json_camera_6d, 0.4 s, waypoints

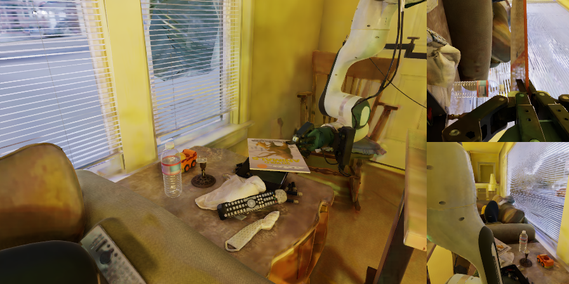R 251 7 872, -89 16 -42, 1 -92 -38, 5. Camera 544, -1 -91 -40
{"arm": {"position": [0.251, 0.007, 0.872], "rotation": [0.449, 0.345, -0.824, 0.012, -0.925, -0.380], "gripper": 0.005}}

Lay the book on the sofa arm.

{"arm": {"position": [0.183, 0.058, 0.721], "rotation": [0.457, 0.373, -0.807, 0.004, -0.909, -0.417], "gripper": 0.000}}
